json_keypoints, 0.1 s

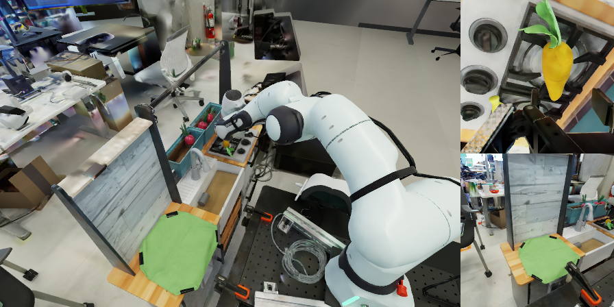R 640 -539 112, 24 -28 -93, 90 43 10, 56. Camera 218 343 911, 30 -66 -69, -91 -41 0
{"arm": {"points": [611.7, -504.9, 223.3, 606.2, -555.2, 108.1, 674.4, -522.4, 115.6]}}

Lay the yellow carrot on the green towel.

{"arm": {"points": [610.4, -504.3, 212.9, 605.5, -555.0, 97.6, 673.8, -520.7, 105.3]}}
